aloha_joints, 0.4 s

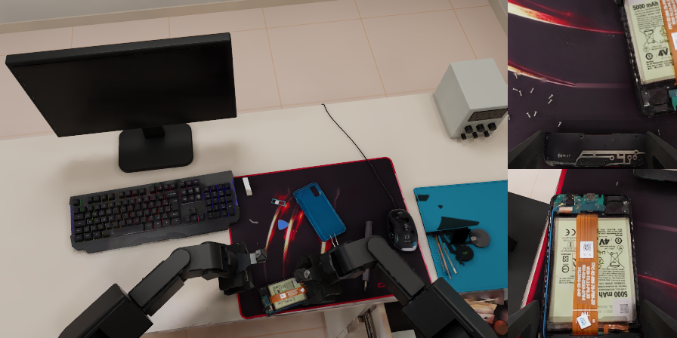R joints -34 28 49 -83 -39 71 46, 329 -50 19, -21 61 -76, 94 33 0, 74. L joints 31 -34 -50 96 46 -38 -62, 363 86 29, 8 -50 -86, -99 -15 0, 71. Camera 39 52 1182, 48 2 -88, 2 -100 -1
[0.539, -0.600, -0.876, 1.675, 0.800, -0.664, -1.077, 0.71, -0.589, 0.487, 0.863, -1.453, -0.684, 1.243, 0.800, 0.74]

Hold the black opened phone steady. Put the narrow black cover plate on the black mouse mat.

[0.535, -0.595, -0.882, 1.646, 0.785, -0.671, -1.060, 0.66, -0.589, 0.487, 0.863, -1.453, -0.684, 1.243, 0.800, 0.69]
